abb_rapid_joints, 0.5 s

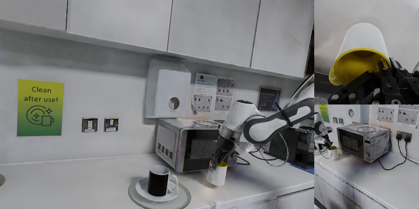R joints 22 -5 6 -133 -5 144 16, 500 268 114, 26 7 -96, -28 96 0, 8. Camera -121 975 474, 86 -50 -10, -49 -87 11
MoveAbsJ [22.4,-4.6,6.5,-132.8,-5.0,143.9,16.2], vmax, fine, tool0;
g_MoveTo 7.6;

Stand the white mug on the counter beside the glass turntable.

MoveAbsJ [25.0,2.1,9.1,-125.5,-5.6,142.5,17.8], vmax, fine, tool0;
g_MoveTo 0.1;
